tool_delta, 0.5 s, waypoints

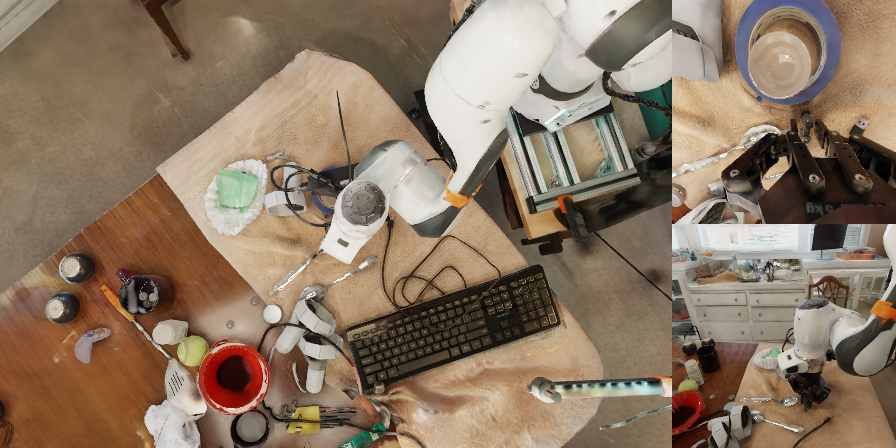R 46 1119 124, 0 100 0, 97 0 24, 28. Camera 1152, 0 99 11, 100 0 0

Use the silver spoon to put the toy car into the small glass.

R500500500500500500472
